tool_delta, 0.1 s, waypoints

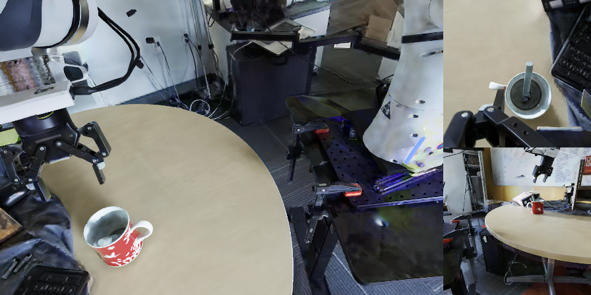R -285 363 281, 14 90 -42, -94 -1 -33, 88. Camera 576, -7 71 70, 100 10 0

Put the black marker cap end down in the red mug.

R502496497501500501500
